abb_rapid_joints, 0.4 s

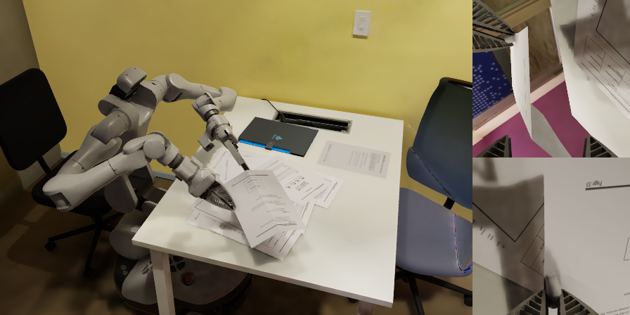R joints -97 -79 50 -139 -7 -15 71, 505 -278 153, 70 17 -69, 59 39 70, 8. L joints 20 52 57 -156 59 21 -65, 485 -99 198, 73 -61 -31, 15 58 -80, 58. Camera 932 -1404 1175, -28 78 -56, 94 34 0
T_ROB_R: MoveAbsJ [-97.1,-79.1,49.9,-139.3,-6.6,-15.2,70.5], vmax, fine, tool0;
T_ROB_R: g_MoveTo 7.7;
T_ROB_L: MoveAbsJ [20.0,51.6,57.0,-155.9,58.6,21.4,-65.0], vmax, fine, tool0;
T_ROB_L: g_MoveTo 58.0;

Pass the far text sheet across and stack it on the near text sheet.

T_ROB_R: g_MoveTo 0.0;
T_ROB_L: MoveAbsJ [16.2,49.9,60.9,-158.2,60.8,20.8,-66.3], vmax, fine, tool0;
T_ROB_L: g_MoveTo 59.6;
